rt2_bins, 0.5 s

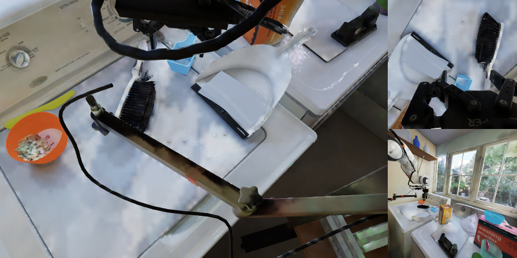R 495 -407 177, 4 -2 -100, 91 -40 5, 84. Camera 566 -62 533, -13 -44 -89, -96 28 0

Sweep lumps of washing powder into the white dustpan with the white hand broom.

0 143 126 126 130 130 123 0
